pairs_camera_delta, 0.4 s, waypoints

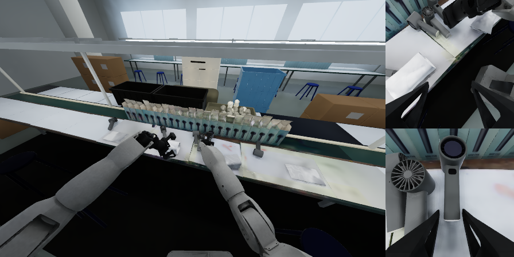R 126 141 911, 19 15 97, 96 19 -22, 46. L -139 145 702, 49 45 74, 49 56 -66, 89. Base. Camera 724, 1 -77 -64

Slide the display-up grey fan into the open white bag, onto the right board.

R: position x=+1 y=+7 z=+7 rotation rx=-0.1 ry=+0.2 rz=+0.0 grip=-43
